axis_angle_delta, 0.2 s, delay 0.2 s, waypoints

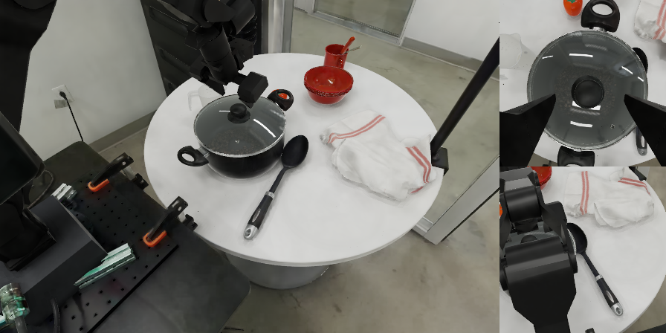R 492 0 192, 31 1 -95, 4 -100 0, 85. Camera 94 -403 599, 47 44 -76, 64 -76 -4

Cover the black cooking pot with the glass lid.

position: -0.7 0.0 3.4; rotation: -0.01 0.16 0.99 0.4; gripper: 8.6
